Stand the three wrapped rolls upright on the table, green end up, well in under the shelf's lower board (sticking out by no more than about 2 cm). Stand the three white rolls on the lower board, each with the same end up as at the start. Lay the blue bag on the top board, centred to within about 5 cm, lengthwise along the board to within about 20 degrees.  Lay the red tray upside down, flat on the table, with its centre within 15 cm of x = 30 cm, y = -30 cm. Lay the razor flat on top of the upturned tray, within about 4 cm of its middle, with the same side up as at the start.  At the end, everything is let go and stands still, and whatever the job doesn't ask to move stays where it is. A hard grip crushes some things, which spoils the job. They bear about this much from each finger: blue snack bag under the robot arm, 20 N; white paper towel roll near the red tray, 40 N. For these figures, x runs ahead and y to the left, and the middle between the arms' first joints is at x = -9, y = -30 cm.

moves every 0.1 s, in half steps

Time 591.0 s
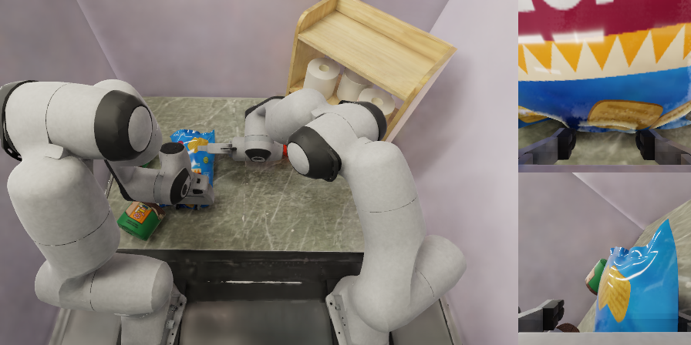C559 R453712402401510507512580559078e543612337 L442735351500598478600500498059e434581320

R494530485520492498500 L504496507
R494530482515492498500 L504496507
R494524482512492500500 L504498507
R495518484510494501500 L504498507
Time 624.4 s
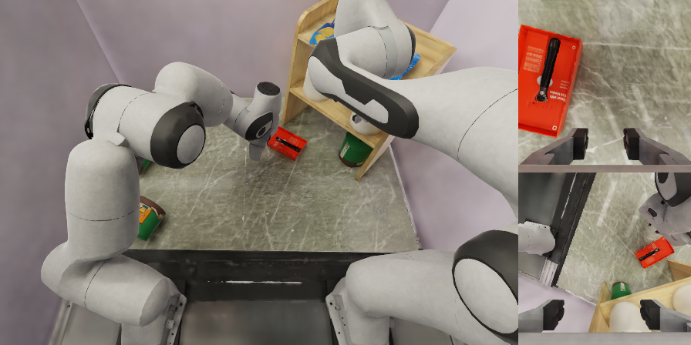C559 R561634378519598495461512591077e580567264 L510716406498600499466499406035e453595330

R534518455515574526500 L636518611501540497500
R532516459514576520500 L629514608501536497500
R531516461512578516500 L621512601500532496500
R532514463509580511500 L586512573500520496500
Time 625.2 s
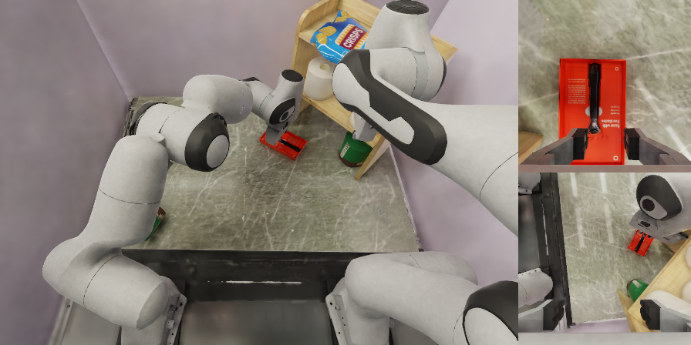C559 R565636369501600499511501599077e580570251 L528719423498600498445498416035e462615341

R504502507 L498498492
R504502507499506498500 L502496492
R504502507499506498500 L504494491
R504502507 L505494493
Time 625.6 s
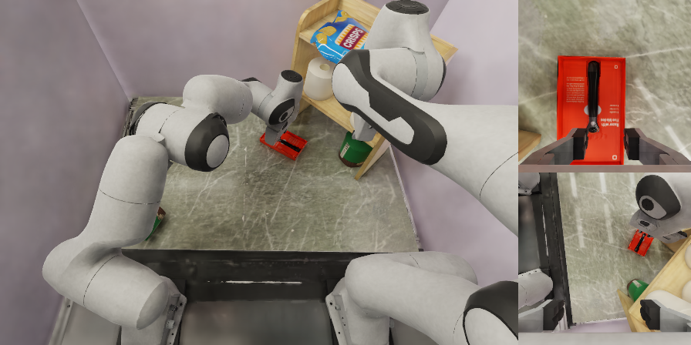C559 R565636369501600499512501599077e580570251 L528720423498600498446497416035e462615341

R504502507 L505494493
R504502507 L505494493
R504502507 L505494493
R504502507 L503494494
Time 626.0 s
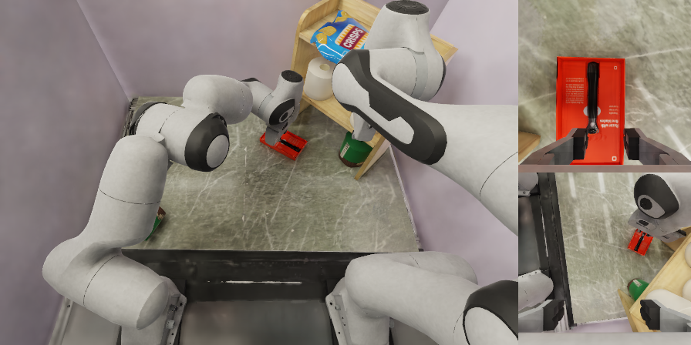C559 R565636369501600499514501599077e580570251 L528720423498600498445497416035e462615341

R504500507 L502494496
R503498505 L501494497
R503498505
R504498502
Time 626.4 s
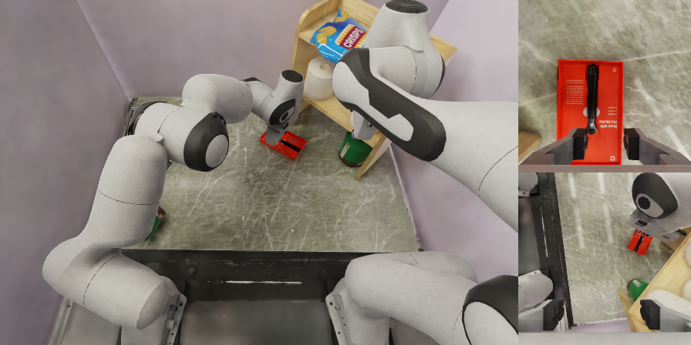C559 R565636370501600498514502599077e580570252 L528719422498600498446497416035e462614340

hold
R503498498
R503498498
hold
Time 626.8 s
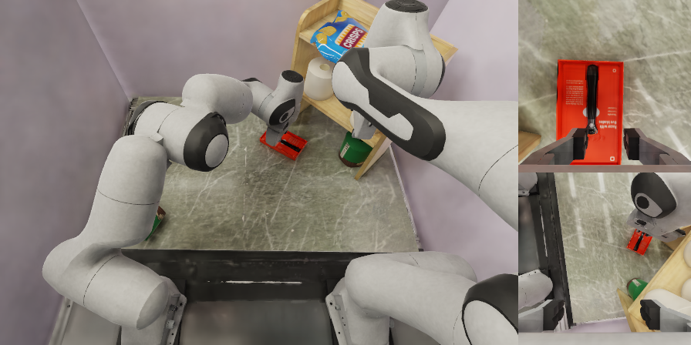C559 R566636370501600498514501599077e580570252 L529719422498600499446498416035e462614340

hold
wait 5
L502524499
L502546499
L516562507501504497500
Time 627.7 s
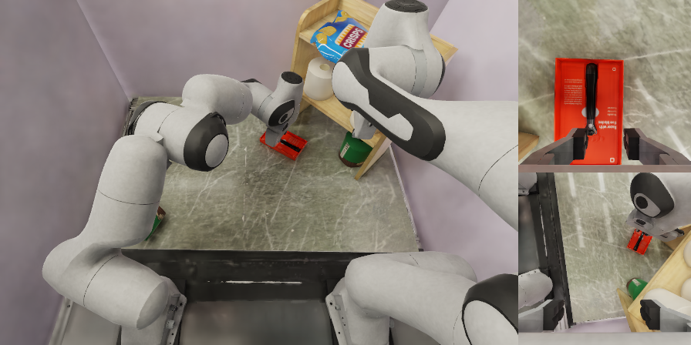C559 R566636370502600498513501599077e580570252 L528721422498600499446498416035e462615341

L531568517501506497500
L538564522501506497500
L543556526502506496500
L536548526502506496500
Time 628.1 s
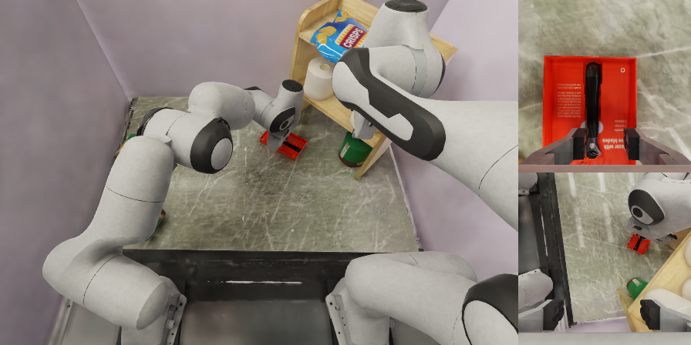C559 R566636370502600498513502599077e580570252 L531728422499600499445499416035e464621343

L525542520
L516540516
L512538514
L511528512
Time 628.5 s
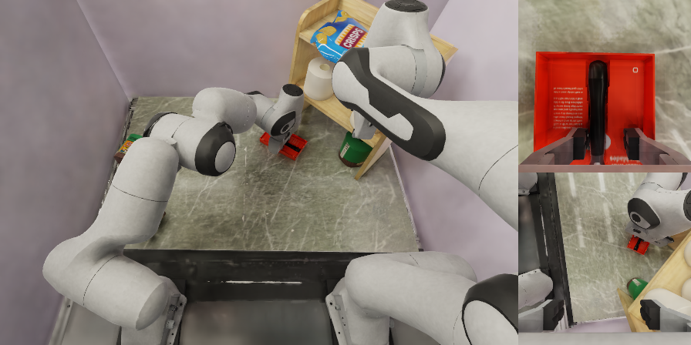C559 R566636370502600498513502599077e580570252 L532733424500600499445499416035e465625344

L511520512
L511512512
L510508510
L510508510
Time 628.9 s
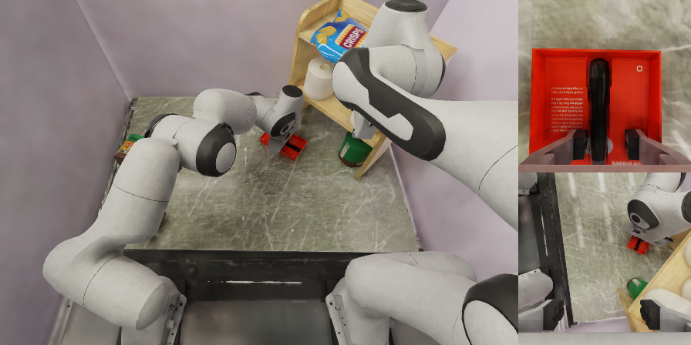C559 R566636370502600498513502599077e580570252 L533735424501600499445500416035e465627344

L509508508
L507510508
L504508507
L500506504
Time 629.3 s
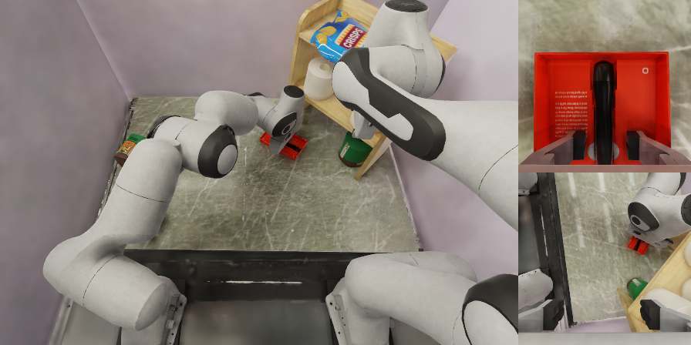C559 R566636370502600498513502599077e580570252 L534735425501600500443501418035e466628344

L498504504
L497504499
L496504498
L496504498
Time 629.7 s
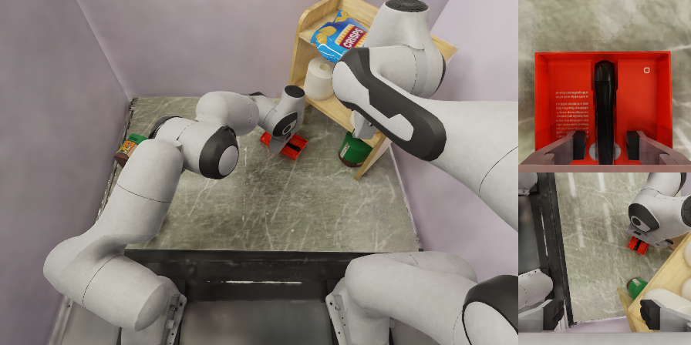C559 R566636370502600498513502599077e580570252 L534735425500600500443500418035e466629344

L496504498
L496504498
L496504498
L496504498
L496504498
L496504498
L496502498498498501495
L496502498498498501495
L496504498498498501493
L501500497498500501493
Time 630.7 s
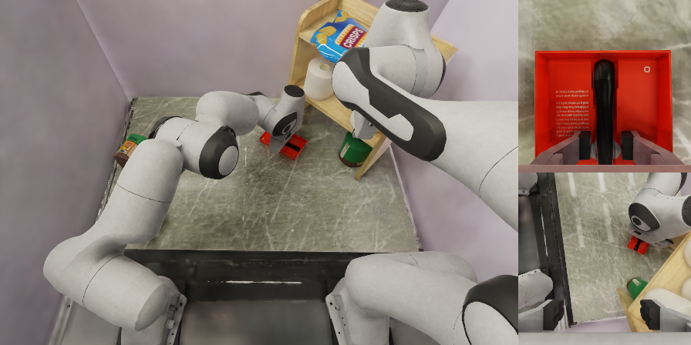C559 R566636370502600498513502599077e580570252 L534735425500600500443500418024e466629344

L501500497500500500495
L501500497500500500493
L502500496500500500494
L503500498500500500495
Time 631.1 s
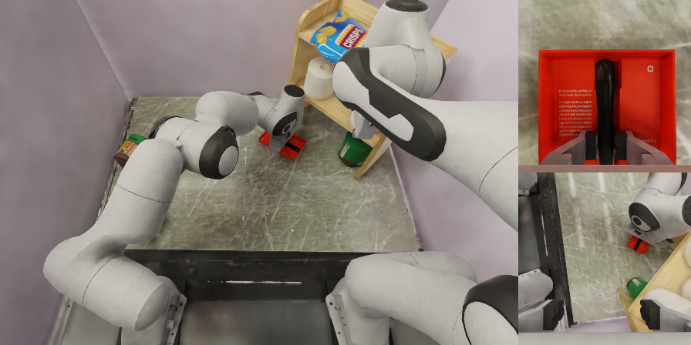C559 R566636370502600498513502599077e580570252 L534735426500600500443500418015e466629344

L502500496500500500494
L502500496500500500495
L502500496500500500495
L502484496500500500506
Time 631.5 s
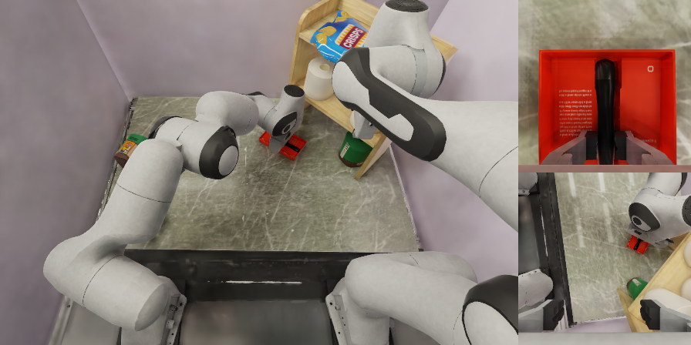C559 R566636370502600498513502599077e580570252 L534735426500600500443500418015e466629344

L502466496
L502452496
L502436496
L502436496
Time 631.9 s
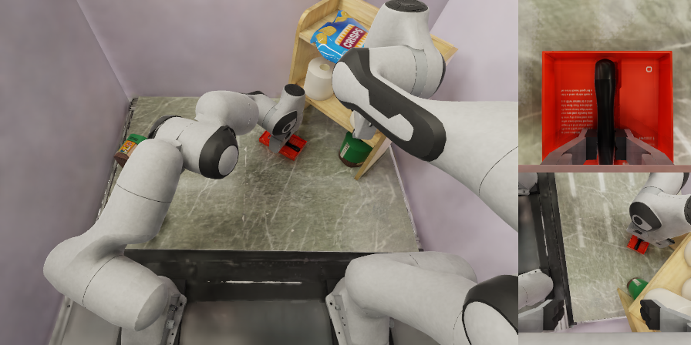C559 R566636370502600498513502599077e580570252 L534734426500600500443500418015e466629344

L502442496
L503452494
L502462492
L501468490
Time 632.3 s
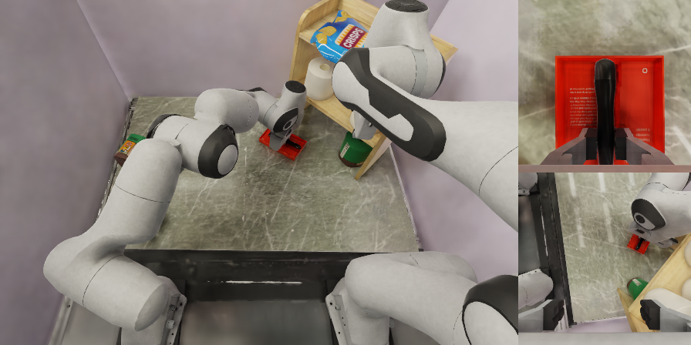C559 R566636370502600498513502599077e580570252 L534731426499600500443500418015e466627344

L501468490
L502470492
L500474493
L498486497
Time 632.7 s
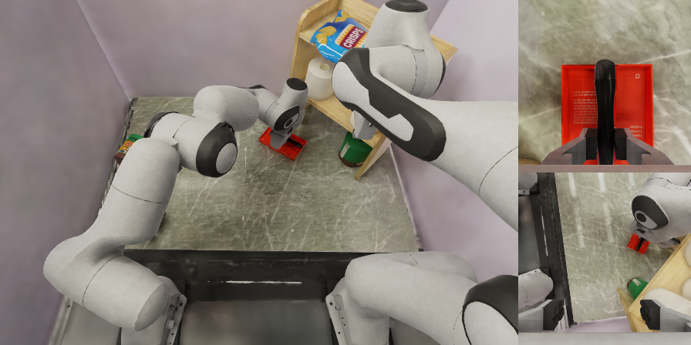C559 R566636370502600498513502599077e580570252 L534727425499600500443500418015e466624343

L497496499
L497506502
L498508504
L500508504
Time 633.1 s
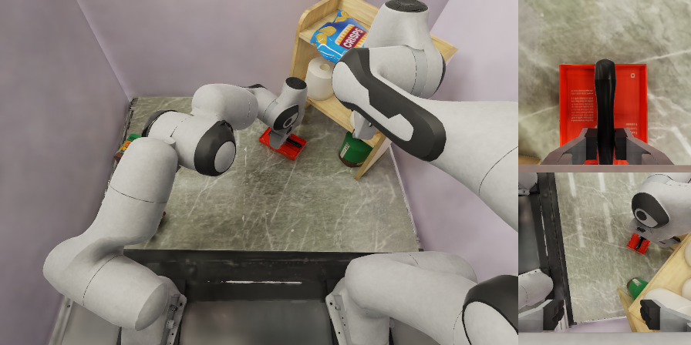C559 R566636370502600498513502599077e580570252 L533727425499600500443499418015e465623343

L505506504
L506504503
L506504503
L505504504
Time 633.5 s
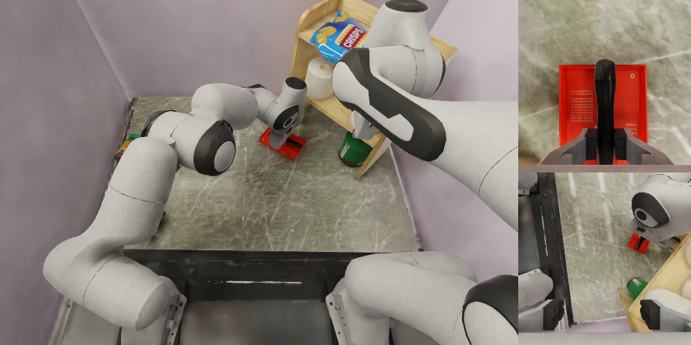C559 R566636370502600498513502599077e580570252 L534727424500600499443499418015e465623343

L503504505
L503504505
L504502507
L504502507
L503500505
